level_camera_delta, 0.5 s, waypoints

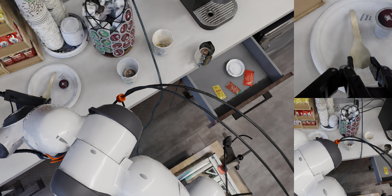R -423 1038 274, 5 76 64, 97 12 -22, 33. Camera 1086, 0 96 26, 100 0 0

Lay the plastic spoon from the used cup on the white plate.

R496505496498499501511
